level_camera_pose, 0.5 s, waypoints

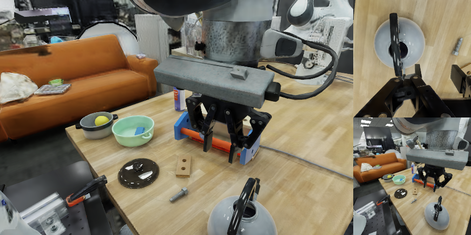R 67 239 309, -4 100 2, -80 -5 60, 46. Camera 446, -2 48 88, 100 5 0
R517560327496600502420495560046

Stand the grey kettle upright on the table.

R528571318500600500413500550046
